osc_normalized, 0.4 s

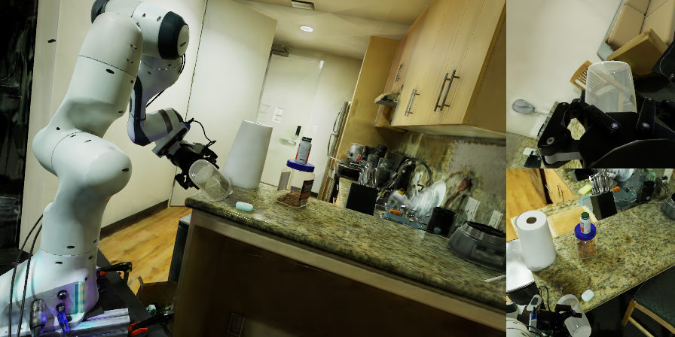R 359 27 112, -7 -99 -15, -55 16 -82, 82. Camera -206 -666 345, 72 66 -19, 69 -69 22

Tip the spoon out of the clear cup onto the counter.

[-0.111, -0.060, 0.062, 0.054, -0.083, -0.003, 0.07]
